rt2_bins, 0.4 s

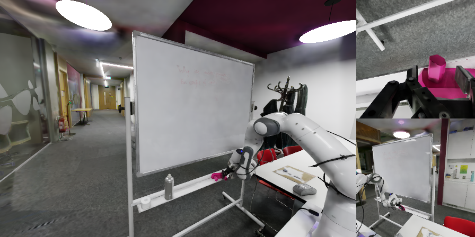R 629 -105 -27, 42 -16 -89, 34 94 -1, 58. Camera -43 806 639, 86 -49 -14, -49 -87 4

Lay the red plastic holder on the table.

0 132 127 119 128 128 128 89
